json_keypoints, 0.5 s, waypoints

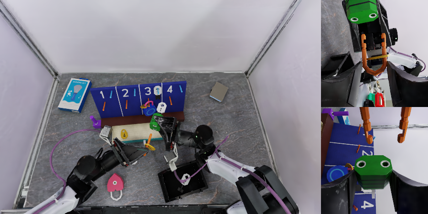R 334 -21 211, 23 97 2, 1 -2 100, 58. L 226 26 224, 57 -82 1, -14 -9 99, 46. Camera 56 -23 877, 47 -2 -88, -2 -100 1
{"right": {"points": [306.2, -137.3, 209.1, 333.2, -19.8, 172.2, 334.1, -21.3, 250.0]}, "left": {"points": [157.7, 124.7, 222.3, 221.4, 23.3, 256.2, 231.0, 29.1, 191.1]}}

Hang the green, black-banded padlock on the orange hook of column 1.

{"right": {"points": [304.6, -128.7, 219.4, 327.1, -9.7, 211.2, 323.2, -12.1, 247.5]}, "left": {"points": [168.1, 117.6, 219.0, 238.6, 20.9, 232.5, 241.0, 22.0, 212.7]}}
